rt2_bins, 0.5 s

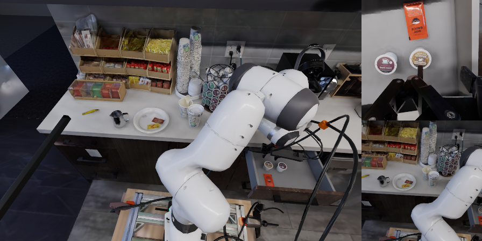R 368 -431 -25, 0 2 -100, 13 99 1, 60. Camera -204 2 852, 67 8 -74, 12 -99 0

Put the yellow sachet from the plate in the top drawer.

0 126 175 148 128 127 107 83
